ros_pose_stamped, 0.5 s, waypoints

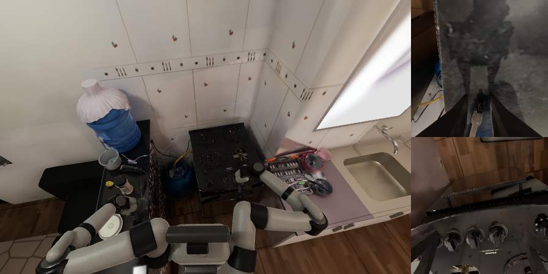R 312 -204 174, 1 -5 -100, 6 100 -5, 89. L 217 344 154, 16 5 -99, -30 96 0, 22. Camera -104 -34 1159, 63 1 -77, -2 -100 -3
right_pose: {position: {x: 0.3124, y: -0.2039, z: 0.1736}, orientation: {x: 0.030, y: 0.999, z: -0.025, w: 0.004}}
right_gripper: {position: 0.0893}
left_pose: {position: {x: 0.2167, y: 0.3440, z: 0.1535}, orientation: {x: -0.149, y: 0.985, z: 0.015, w: 0.085}}
left_gripper: {position: 0.0223}

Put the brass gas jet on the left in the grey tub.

right_pose: {position: {x: 0.3115, y: -0.2007, z: 0.1736}, orientation: {x: 0.030, y: 0.999, z: -0.025, w: 0.004}}
left_pose: {position: {x: 0.2178, y: 0.3448, z: 0.1528}, orientation: {x: -0.150, y: 0.985, z: 0.016, w: 0.086}}
left_gripper: {position: 0.0172}
